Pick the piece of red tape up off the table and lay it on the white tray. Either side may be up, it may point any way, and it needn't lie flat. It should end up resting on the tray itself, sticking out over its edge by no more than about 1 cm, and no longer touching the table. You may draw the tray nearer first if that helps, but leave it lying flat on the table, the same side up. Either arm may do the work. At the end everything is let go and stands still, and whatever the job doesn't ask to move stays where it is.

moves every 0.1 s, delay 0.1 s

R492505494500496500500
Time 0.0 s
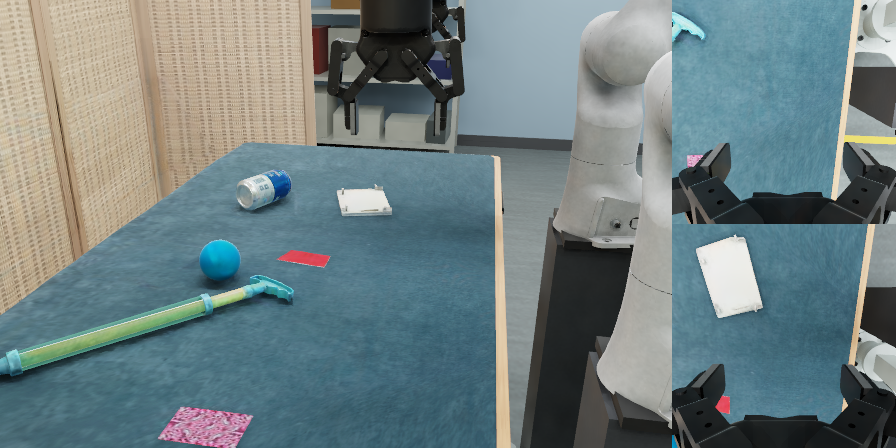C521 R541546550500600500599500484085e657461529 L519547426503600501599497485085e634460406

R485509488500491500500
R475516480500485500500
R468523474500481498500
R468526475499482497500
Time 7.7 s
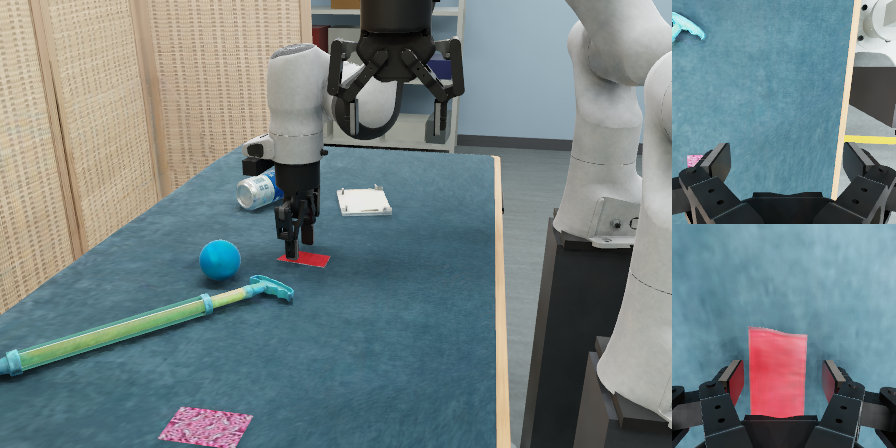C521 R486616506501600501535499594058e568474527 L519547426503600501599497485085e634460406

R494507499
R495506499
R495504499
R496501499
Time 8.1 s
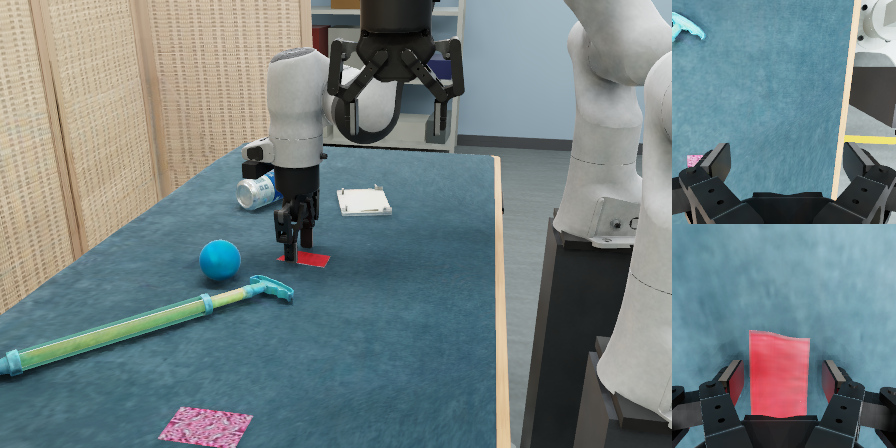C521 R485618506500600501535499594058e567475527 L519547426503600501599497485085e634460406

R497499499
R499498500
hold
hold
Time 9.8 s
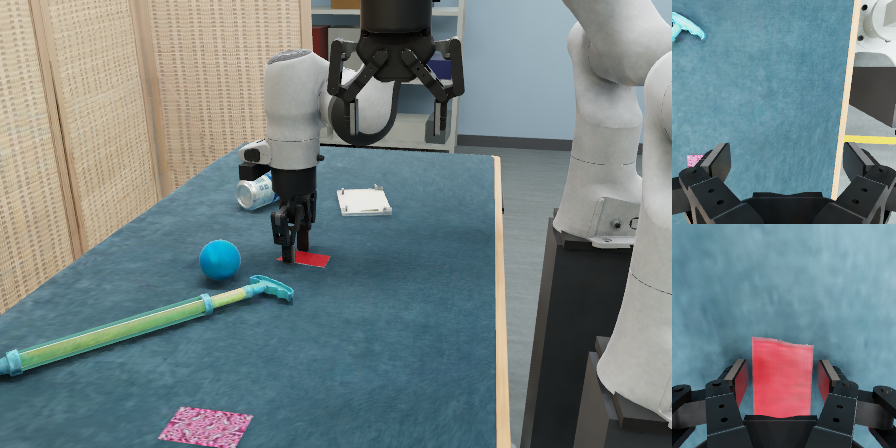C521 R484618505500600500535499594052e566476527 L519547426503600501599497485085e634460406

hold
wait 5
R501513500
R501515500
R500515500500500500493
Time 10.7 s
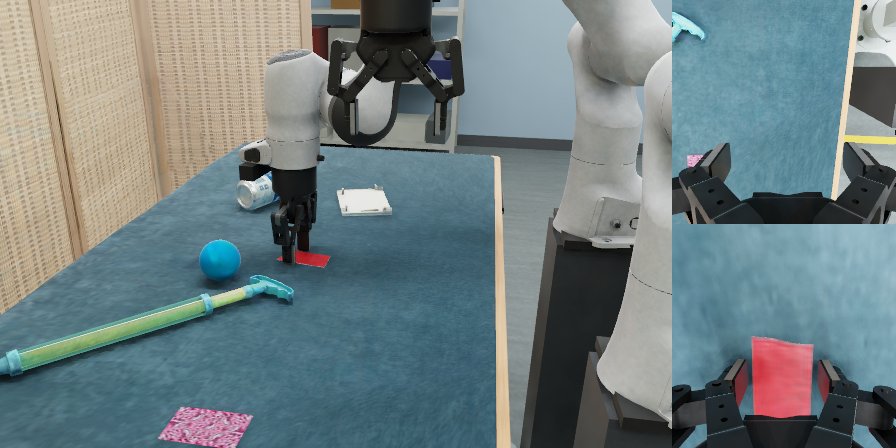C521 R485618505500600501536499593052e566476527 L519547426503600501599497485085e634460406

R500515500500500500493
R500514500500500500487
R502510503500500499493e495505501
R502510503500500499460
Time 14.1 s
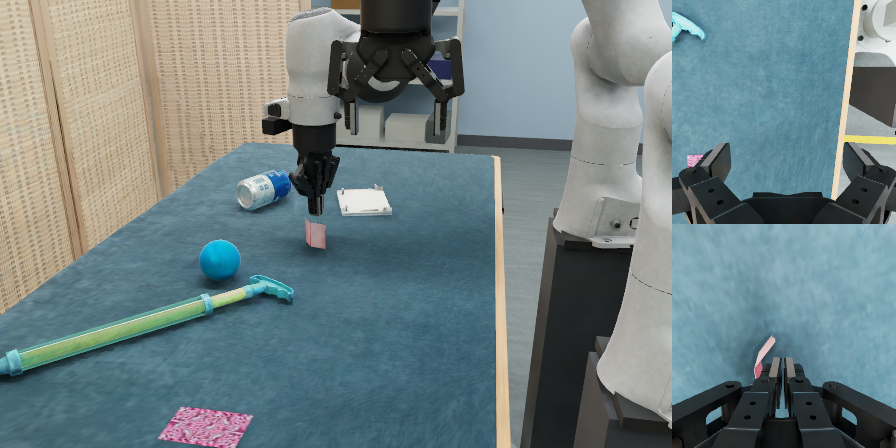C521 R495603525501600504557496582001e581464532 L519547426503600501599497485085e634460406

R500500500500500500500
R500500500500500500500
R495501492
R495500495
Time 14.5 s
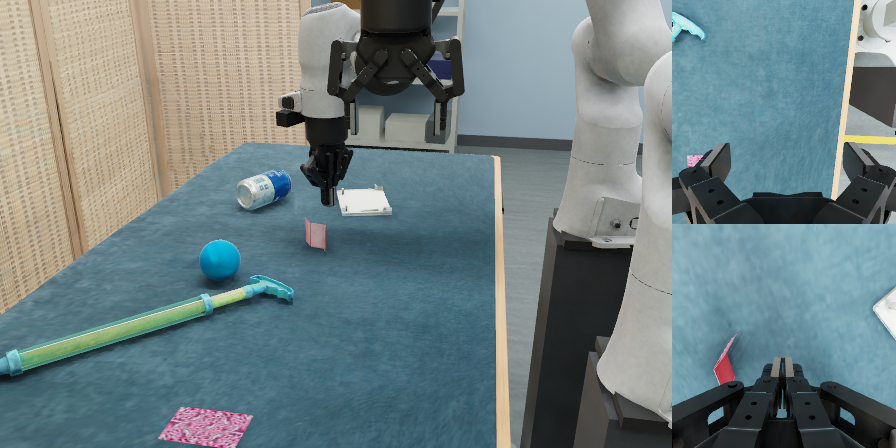C521 R498602529502600504561496579001e584462533 L519547426503600501599497485085e634460406

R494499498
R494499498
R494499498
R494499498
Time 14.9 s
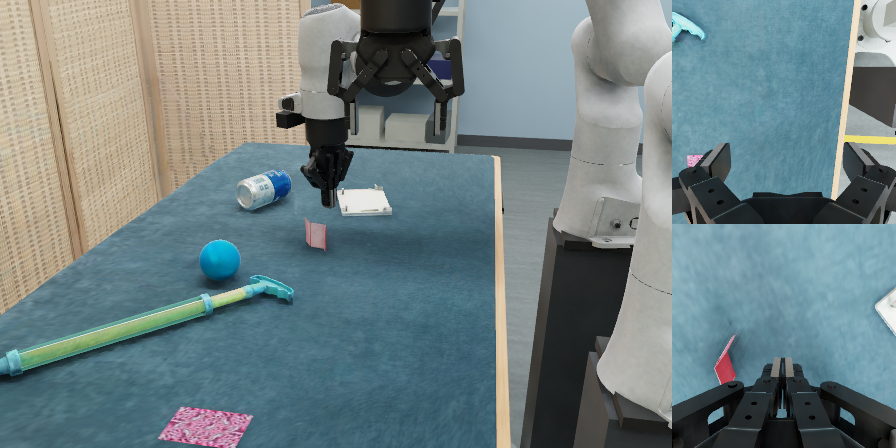C521 R498602528502600504561496579001e584462533 L519547426503600501599497485085e634460406

R495499498
R497500498
R499501498
R500501498
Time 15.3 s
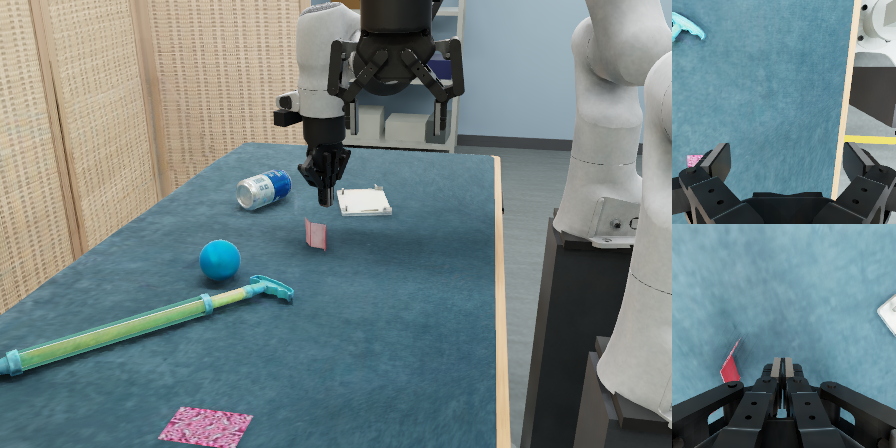C521 R497602528501600504561496579001e584463533 L519547426503600501599497485085e634460406

R500501498
hold
hold
hold
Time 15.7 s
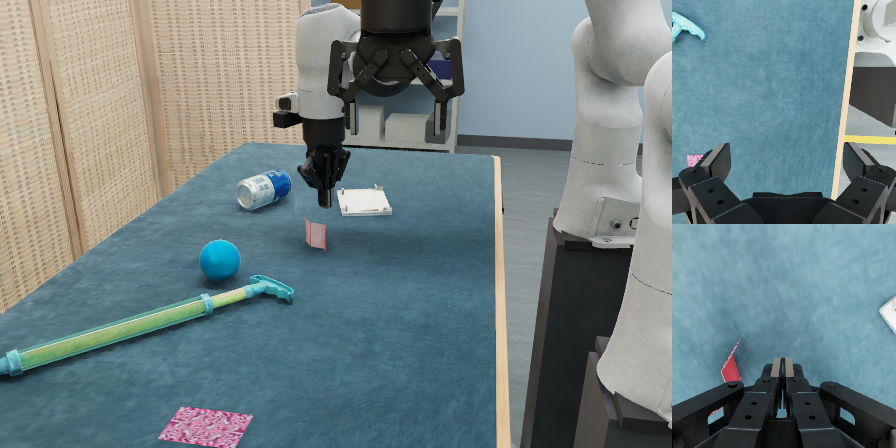C521 R497602528502600504560496580001e584463533 L519547426503600501599497485085e634460406

hold
hold
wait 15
R496497490499493500524
R493496482498488501524
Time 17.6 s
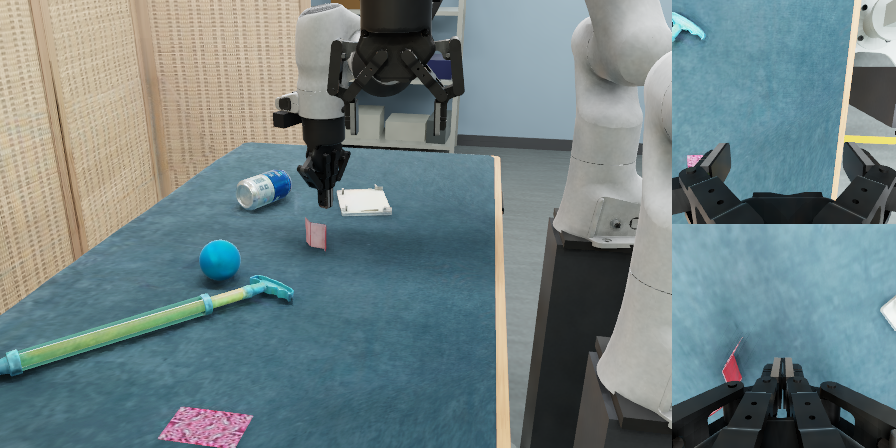C521 R497602527502600503560496580003e584463533 L519547426503600501599497485085e634460406

R491495476498485501522
R493496482498488500510
R494499486499489500500
R494501490499489499500
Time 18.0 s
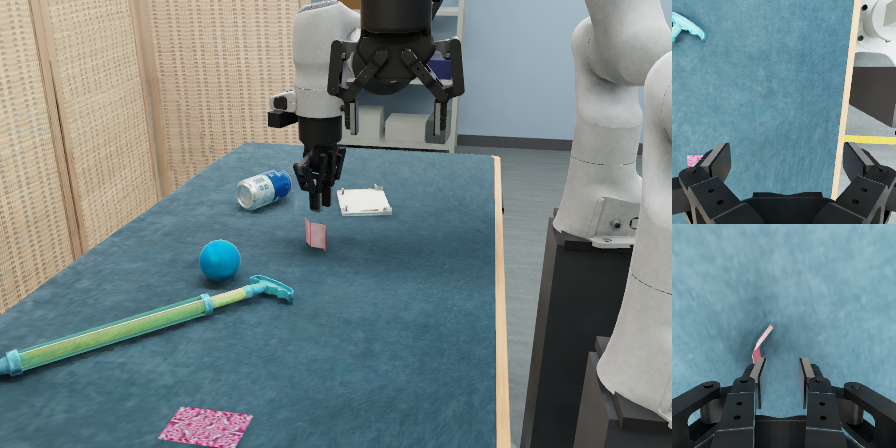C521 R495600520500600502551499586025e583463532 L519547426503600501599497485085e634460406

R495502491499490499500
R495503491499490499500
R495503492499491499500
R495503492499492499500
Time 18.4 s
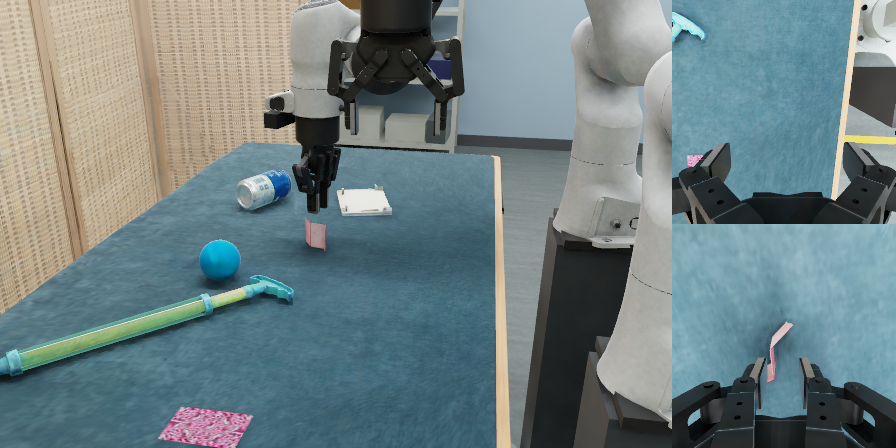C521 R493600518499600501545499589025e583463532 L519547426503600501599497485085e634460406

R495503492499492499500
R495503493499492499500
R496503495499494499500
R498503498499495499500
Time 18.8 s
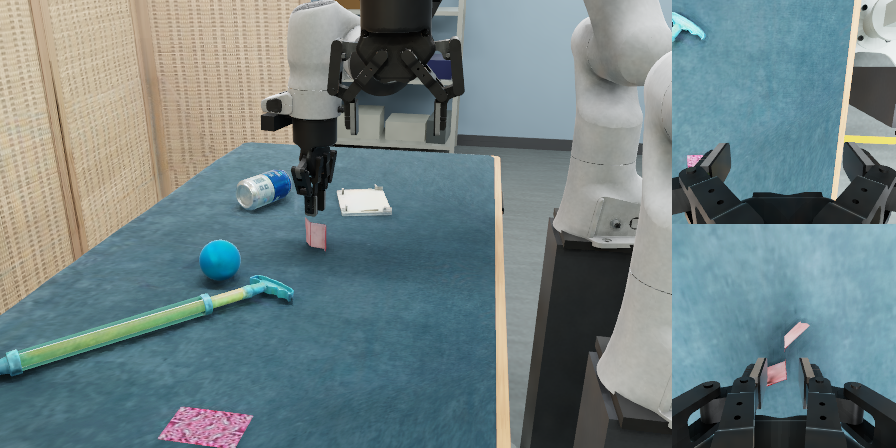C521 R492600515499600500539500592025e582464531 L519547426503600501599497485085e634460406

R499503501500497499500
R499502502500497499500
R499502502
R499502502
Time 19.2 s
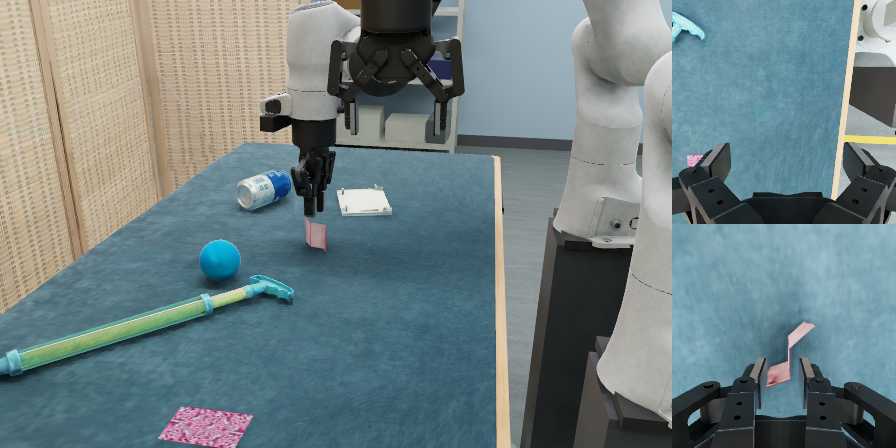C521 R492600514499600500538501592025e582464531 L519547426503600501599497485085e634460406

R499502502
R499502502
R499501502
hold
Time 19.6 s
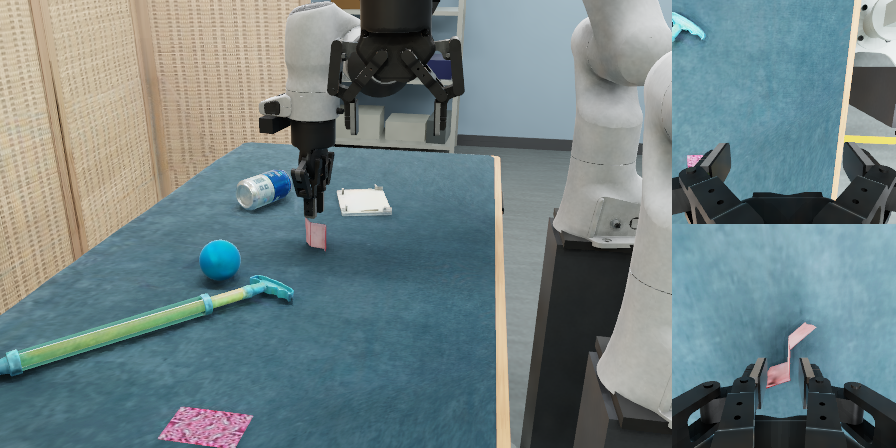C521 R492601514500600500536500593025e581464531 L519547426503600501599497485085e634460406

hold
R500499502
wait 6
R504506502
R506511503
R506512503500500499500
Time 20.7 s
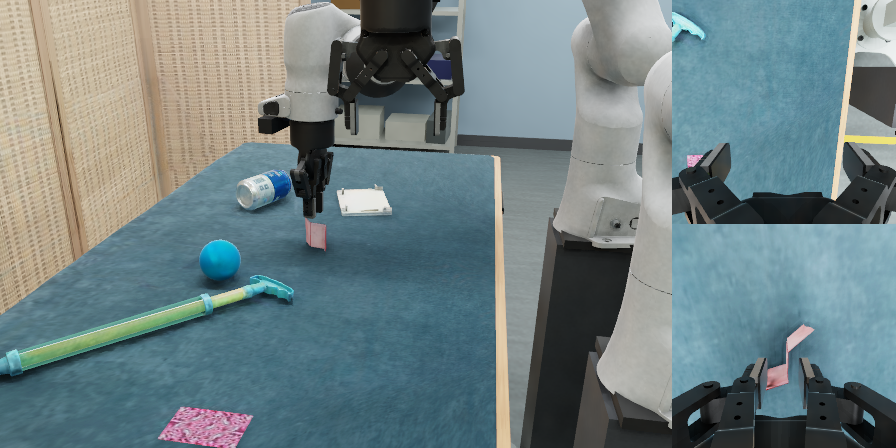C521 R492601515500600500536500593025e581464531 L519547426503600501599497485085e634460406

R506516503
R504516502
R502516501
R501515501
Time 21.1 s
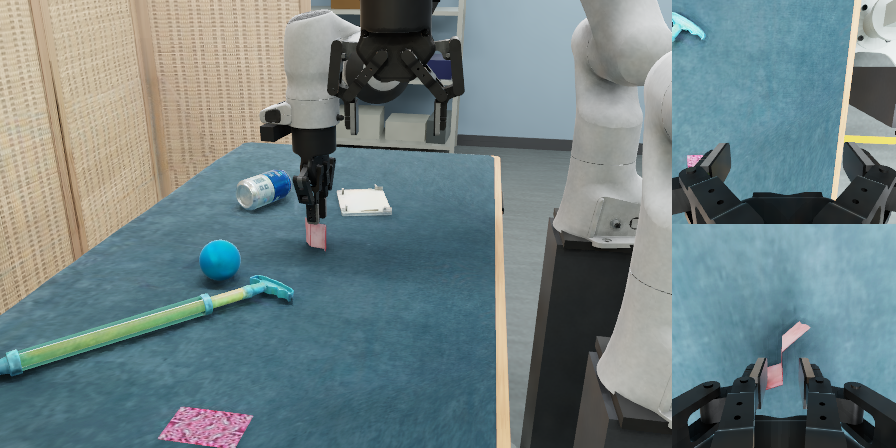C521 R493605516502600500537499593025e579465532 L519547426503600501599497485085e634460406

R500511500
R500510500
R499510500
R499511501
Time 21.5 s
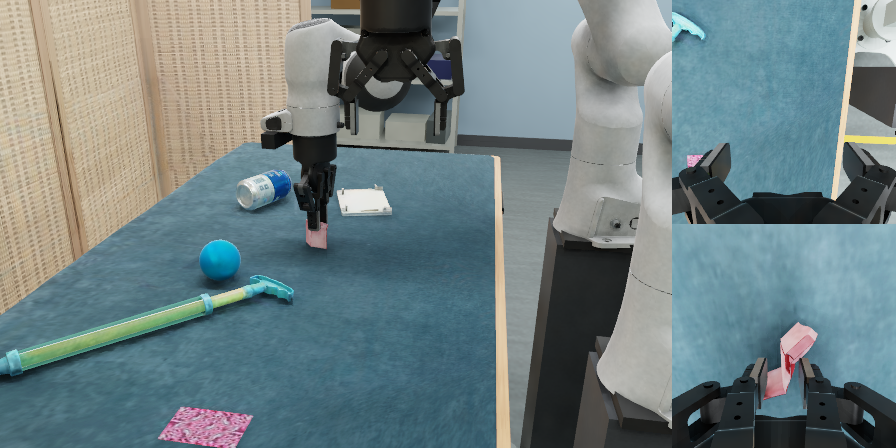C521 R494608516502600500537500593025e577467532 L519547426503600501599497485085e634460406

R499510501
R499508501
R499505500
R499503500
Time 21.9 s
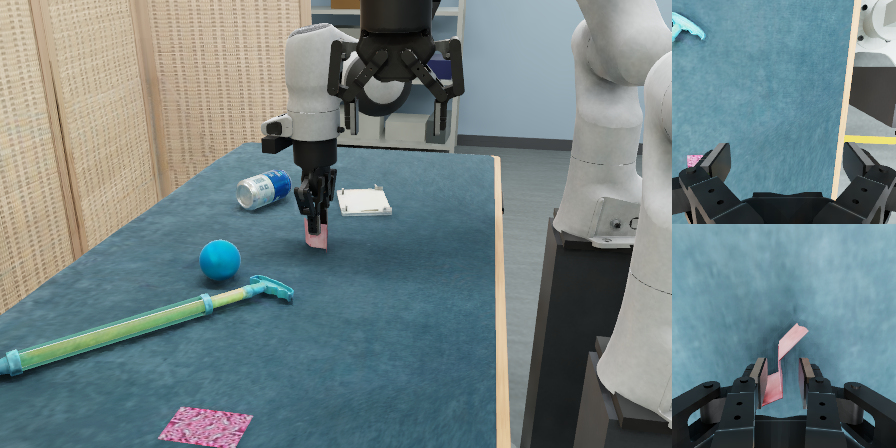C521 R494610516503600499537500593025e576467532 L519547426503600501599497485085e634460406

R499502500
R500502500
R501503501
R502502501
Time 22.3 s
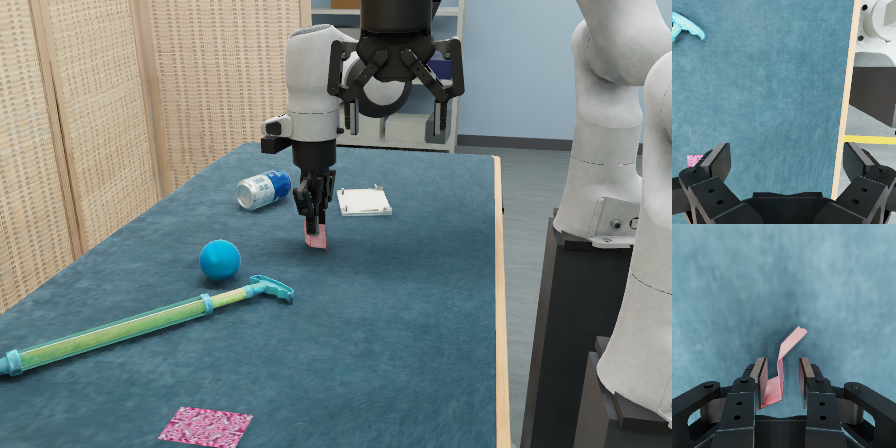C521 R493610516501600499537501593025e576468532 L519547426503600501599497485085e634460406

R502501501
hold
hold
hold
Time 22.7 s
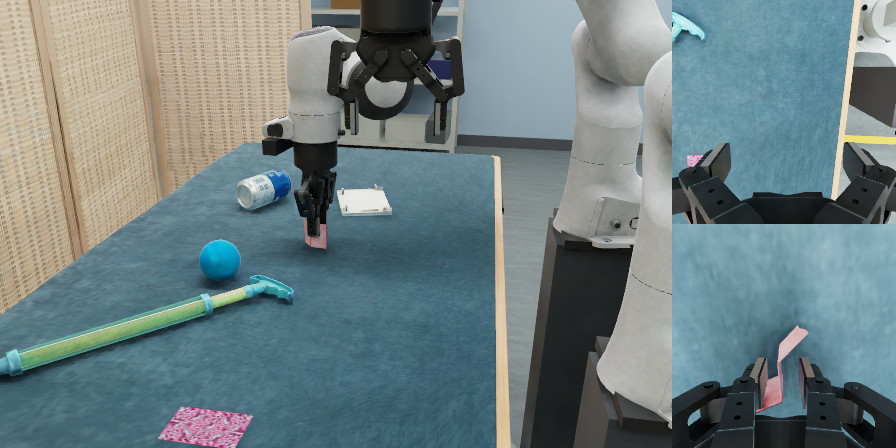C521 R493610516501600499536500593025e576468532 L519547426503600501599497485085e634460406

hold
R500499500501501500475
R500499500501501500475
R500499500500501500478
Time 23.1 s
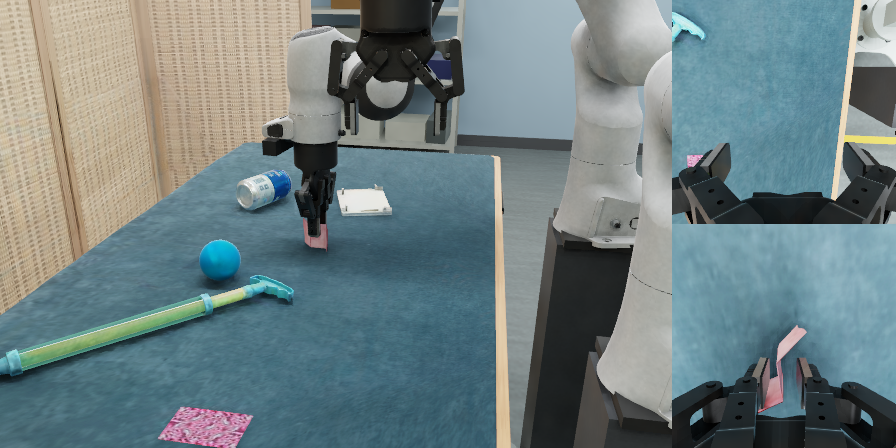C521 R493610516501600500535500593016e576468531 L519547426503600501599497485085e634460406

R500499500500502500491
R500499500500502500491
R500499500500501500491
hold
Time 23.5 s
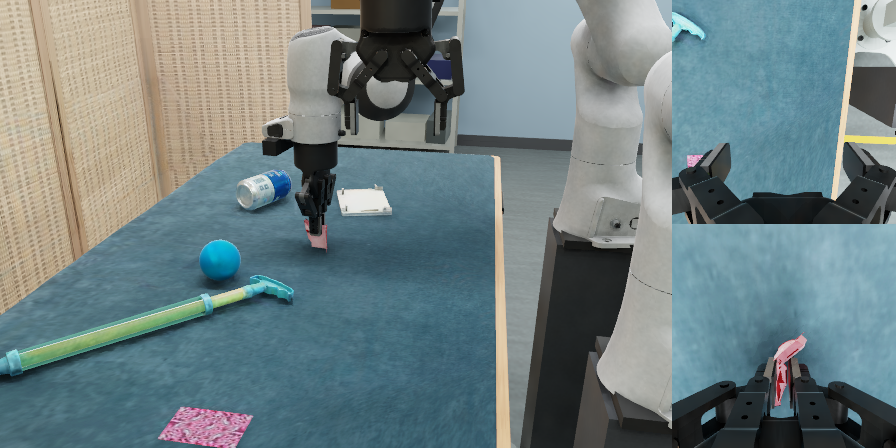C521 R493610516501600500536500593009e576468531 L519547426503600501599497485085e634460406

hold
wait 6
R502489503500503500491
R503480506500505500491
R509470520500513500491
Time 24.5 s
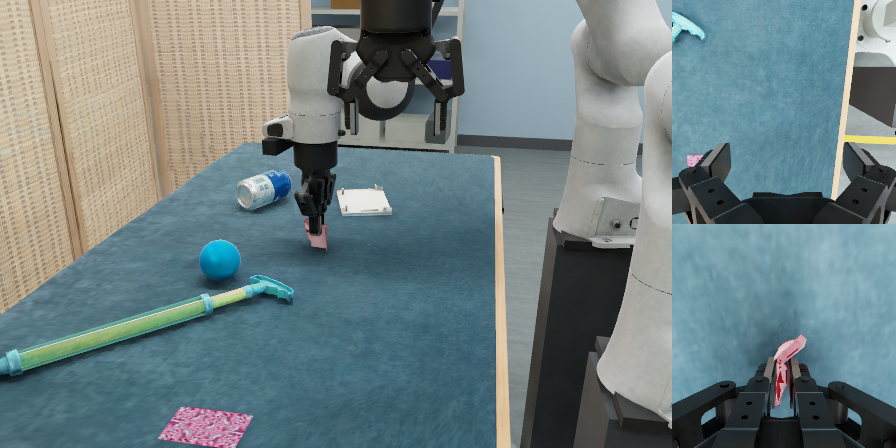C521 R493610516500600500538500593009e576467531 L519547426503600501599497485085e634460406

R516463534500520500491
R522466544499523499491
R526472547498524499491
R525481537497520499491
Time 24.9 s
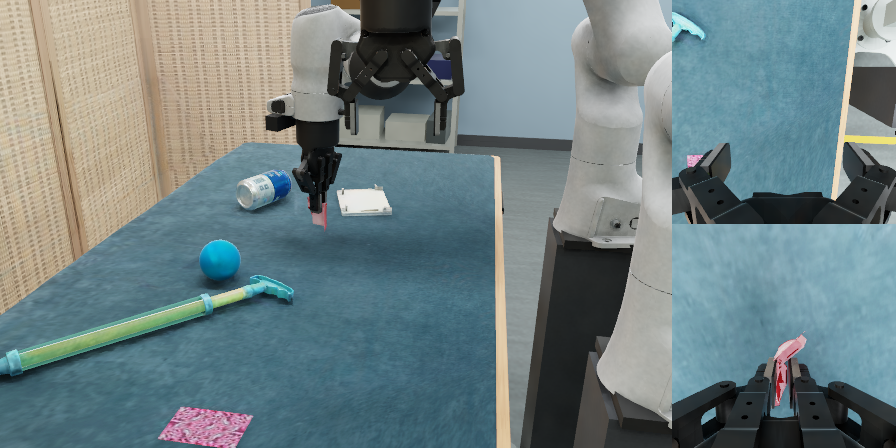C521 R494601525499600502553498585009e583463533 L519547426503600501599497485085e634460406

R525487535497520499491
R525491533497521499491
R522493529497519499491
R522494532497520499491
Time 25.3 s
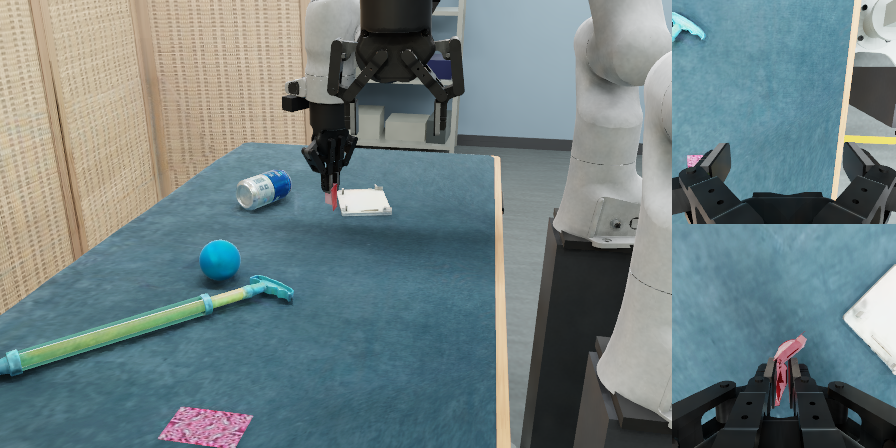C521 R499598538500600503569498573009e589460536 L519547426503600501599497485085e634460406

R523495534496521499491
R521495530496519500491
R521497533496519500491
R521499534497521500491
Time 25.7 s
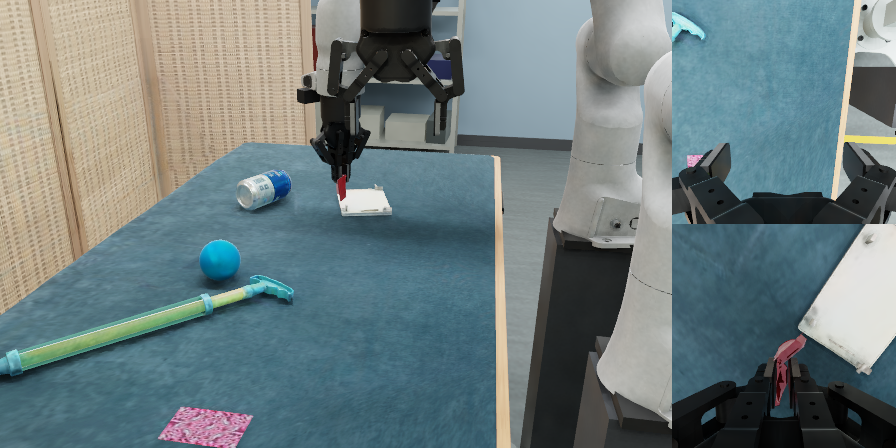C521 R505597551501600503582498557009e593459538 L519547426503600501599497485085e634460406

R519500530497519501491
R519503532497520501491
R518506533497520501491
R516506529497519501491
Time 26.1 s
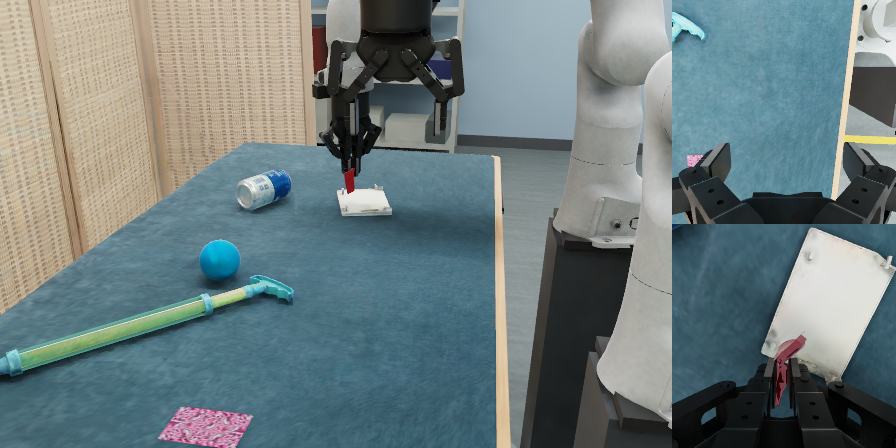C521 R510598562502600503591497540009e594458540 L519547426503600501599497485085e634460406

R514510526497518502491
R511513521497516502491
R509516516497514502491
R507517513497512501491
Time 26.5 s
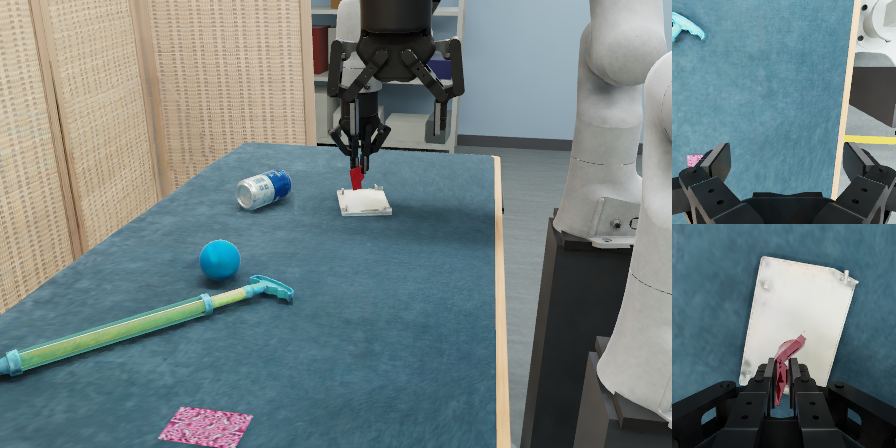C521 R514599570501600502596498527009e594458542 L519547426503600501599497485085e634460406

R505517511497511501491
R502516509497509501491
R500516506498507501491
R499516504498505500491
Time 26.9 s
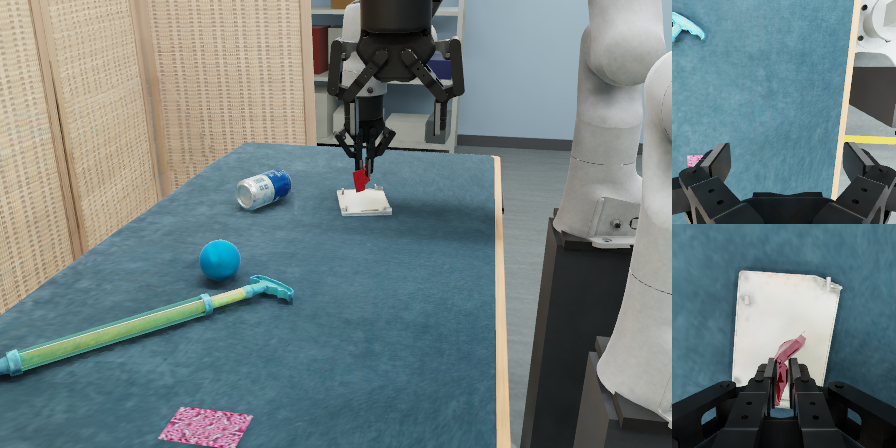C521 R516602574501600502598499519009e593459543 L519547426503600501599497485085e634460406

R499517503498504500491
R499517503498504500491
R499517504498504501491
R498514503498504501491
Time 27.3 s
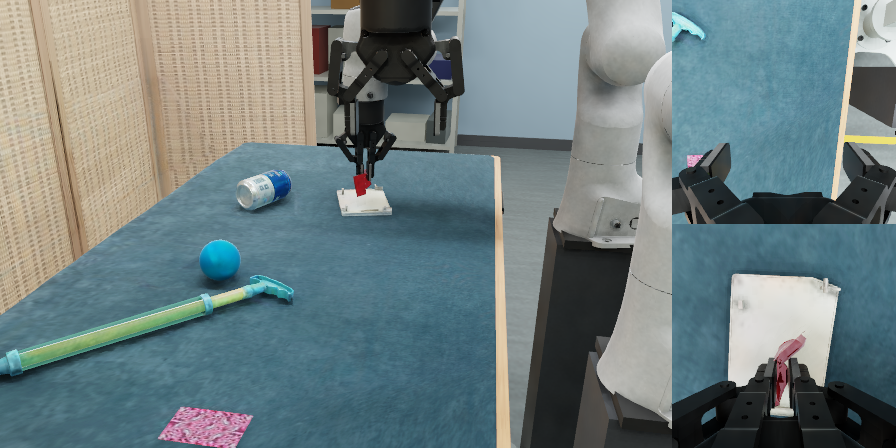C521 R516605574501600502599499517009e591460544 L519547426503600501599497485085e634460406

R498512503498503501491
R498509502498503500491
R498508501498503500491
R498507501498503501491
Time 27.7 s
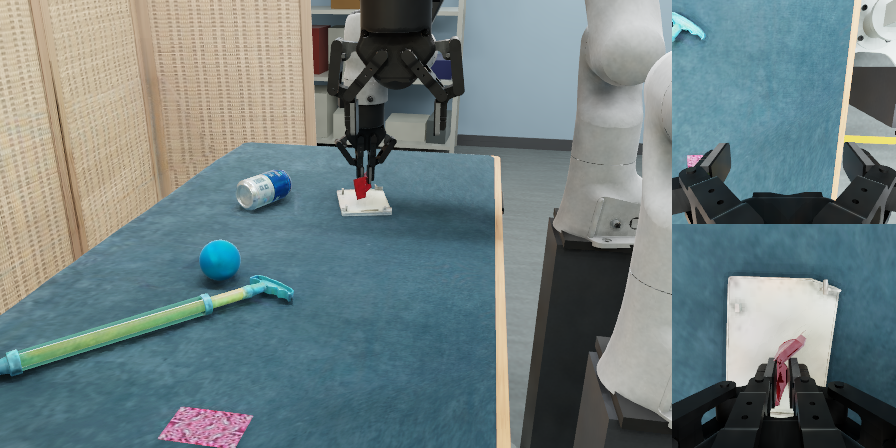C521 R516606575501600502599499516009e590460544 L519547426503600501599497485085e634460406

R498507501498502501491
R498506502
R498505502
R498503501
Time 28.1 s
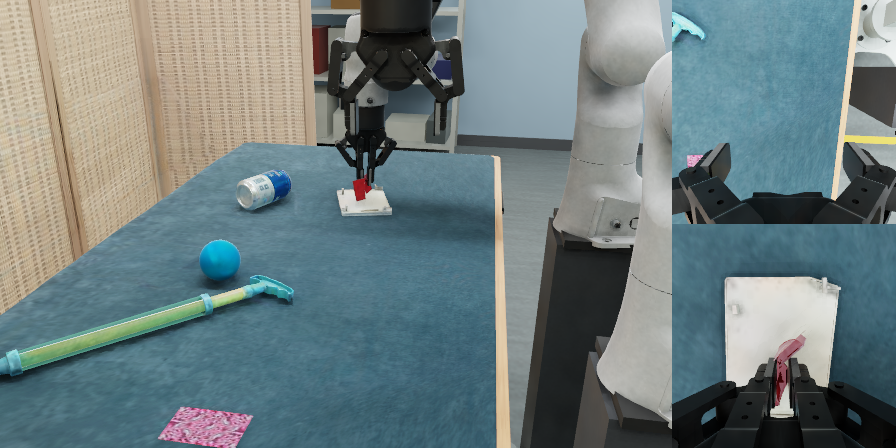C521 R516608575500600501599500512009e589461544 L519547426503600501599497485085e634460406

R497501501
R497499500
R497498500
R498499499
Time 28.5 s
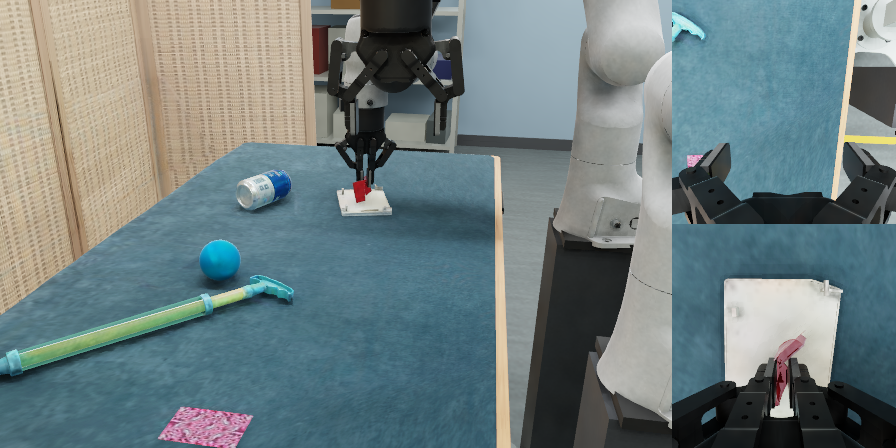C521 R516608575500600500599500514009e588461545 L519547426503600501599497485085e634460406

hold
hold
hold
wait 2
R501500500499500499518
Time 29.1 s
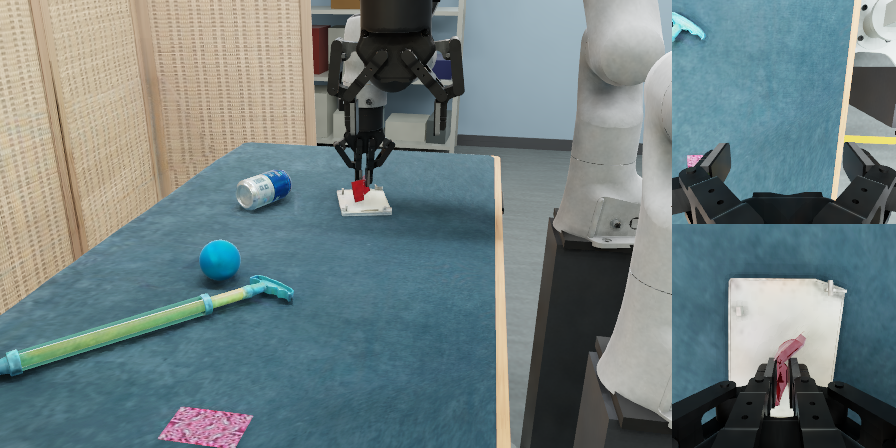C521 R515608575500600500599500514009e588461545 L519547426503600501599497485085e634460406

R501500500499500499518
R501500500499500499518
R500499500500500499508
hold
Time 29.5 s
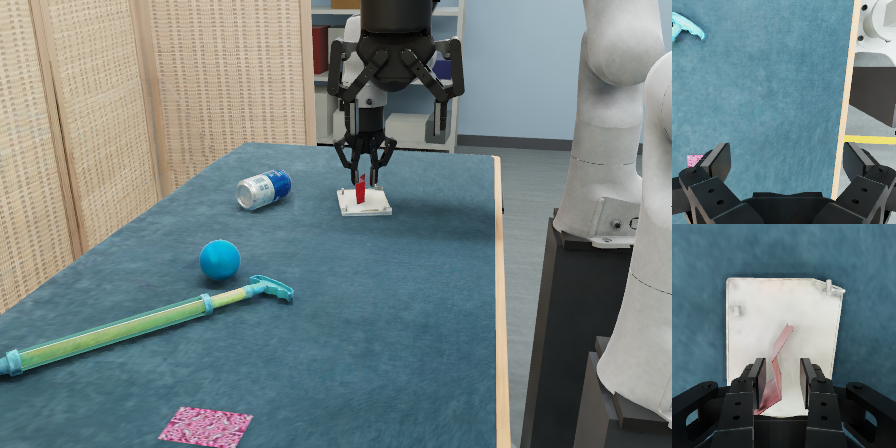C521 R516608575500600499599500514027e588461545 L519547426503600501599497485085e634460406

hold
hold
hold
hold
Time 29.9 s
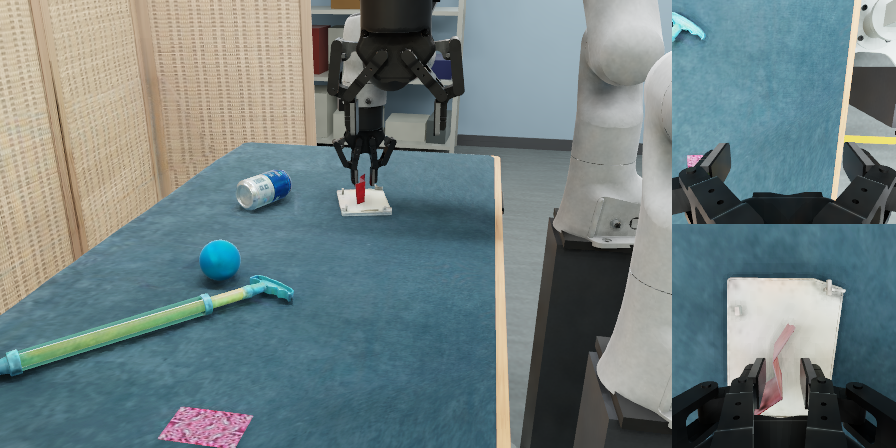C521 R516608575501600499599499514027e588461545 L519547426503600501599497485085e634460406

hold
hold
R500486500
R500472500
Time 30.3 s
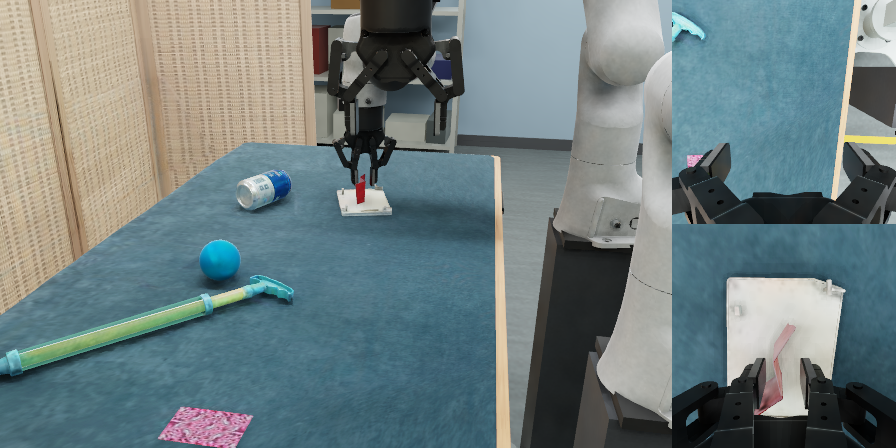C521 R516608575501600499599499514027e589461545 L519547426503600501599497485085e634460406

R500449500501500501540
R502428500501500501540
R505437500501501501540
R507454499501502502540
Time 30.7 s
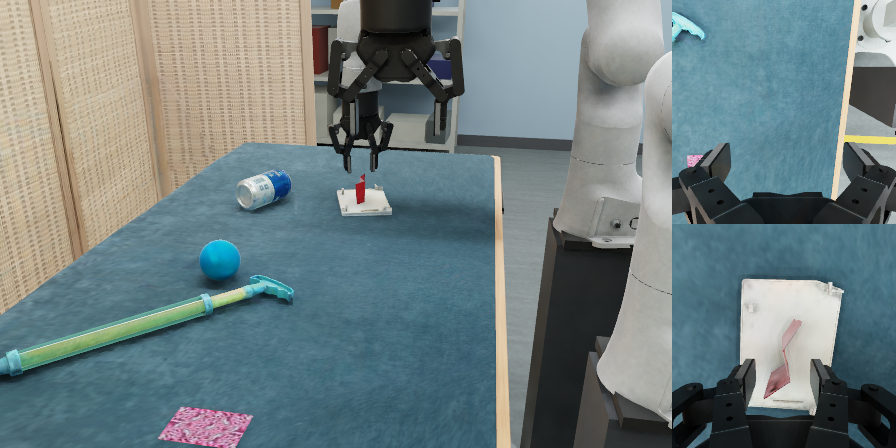C521 R513595575502600498599499515053e595458544 L519547426503600501599497485085e634460406

R509476499502502501532
R510493499502502500520
R511500499502502499509
R511500499
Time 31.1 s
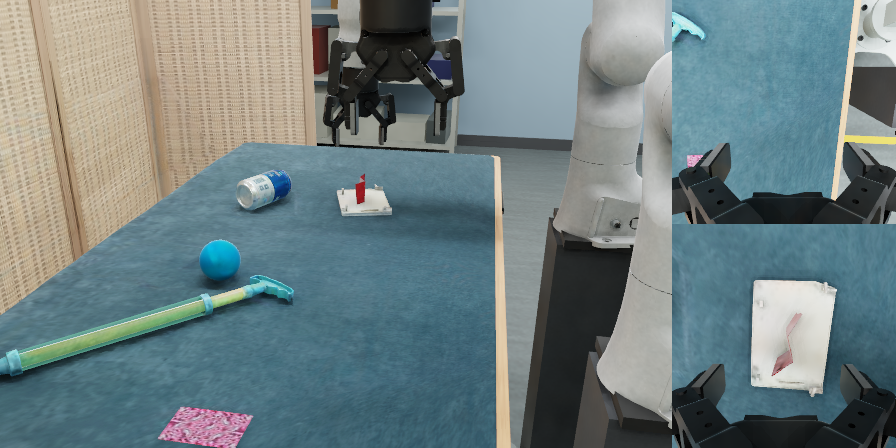C521 R514589575501600498599500514085e601456542 L519547426503600501599497485085e634460406

R508499499
R504496499
R502495499
R500494499
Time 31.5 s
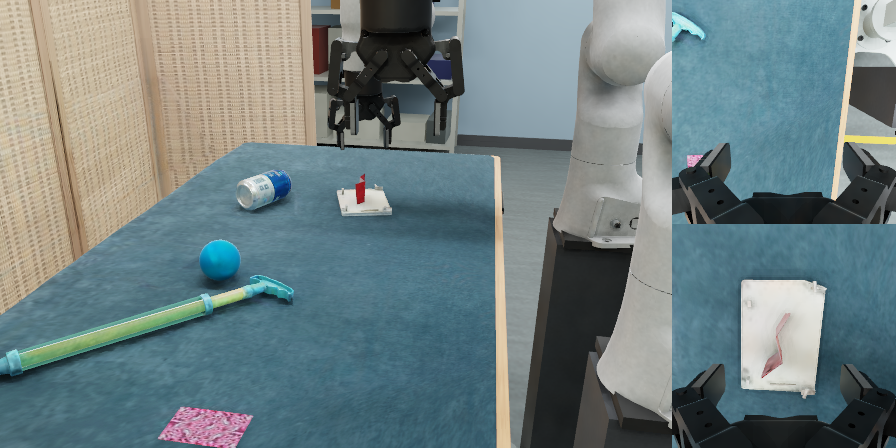C521 R516590575502600499599498513085e602456542 L519547426503600501599497485085e634460406

R500496500
hold
hold
R500502501
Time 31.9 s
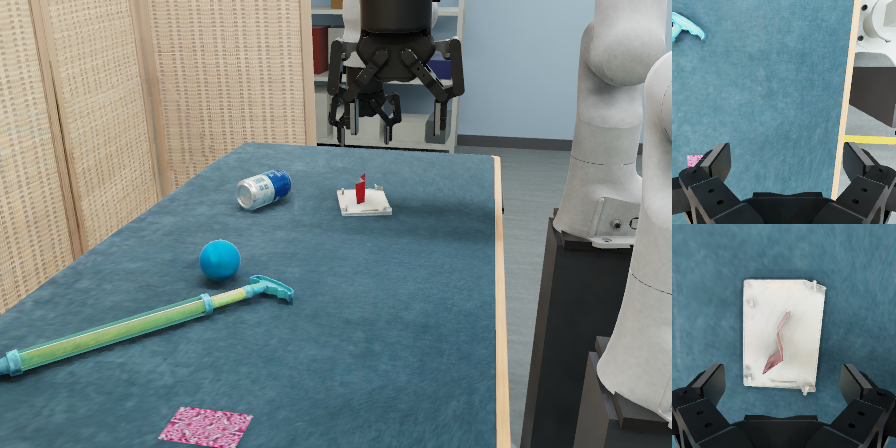C521 R516589575501600499599499513085e604455542 L519547426503600501599497485085e634460406

R499502501
R499502501
R499501501
R499501501
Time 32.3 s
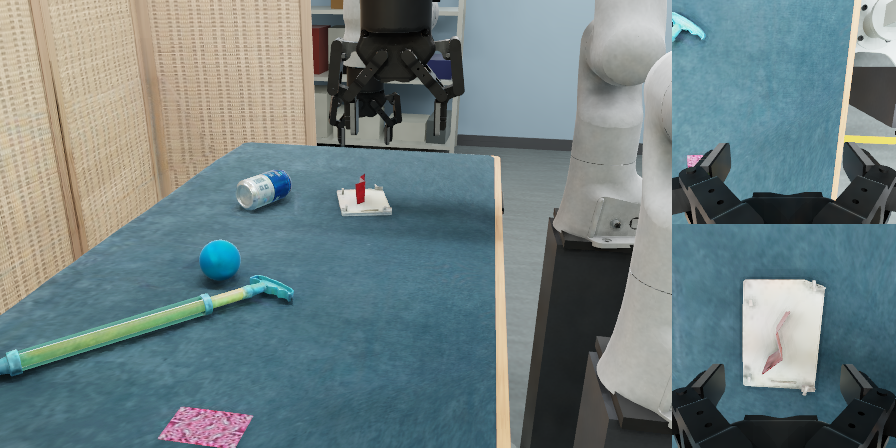C521 R516589575501600499599499513085e604455542 L519547426503600501599497485085e634460406

R499501501
R499501501
R499501501
R499501501
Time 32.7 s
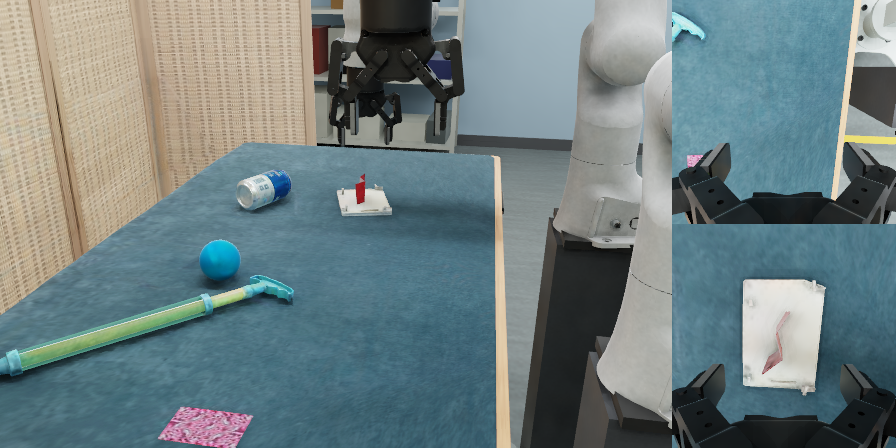C521 R516589575501600499599499513085e604455542 L519547426503600501599497485085e634460406

R499501501
R499501501
R499501501
R499501501
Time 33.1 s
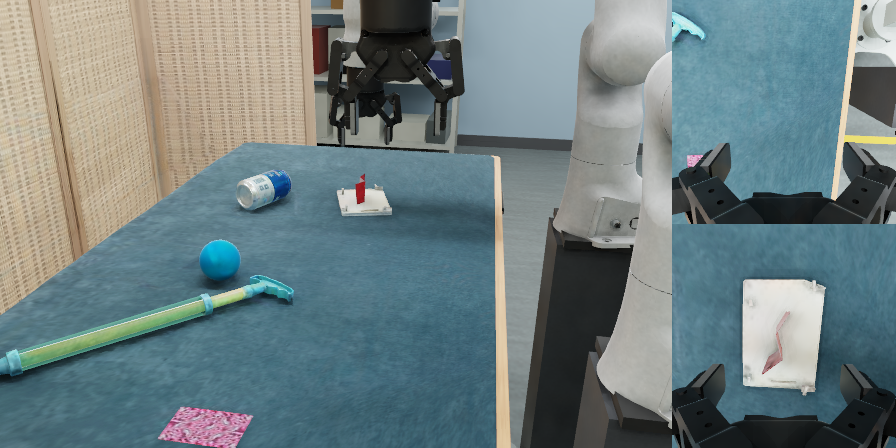C521 R516589575501600499599499513085e604455542 L519547426503600501599497485085e634460406

R499501501
R499501501
R499501501
R499501501
R499501501
R499501501
done
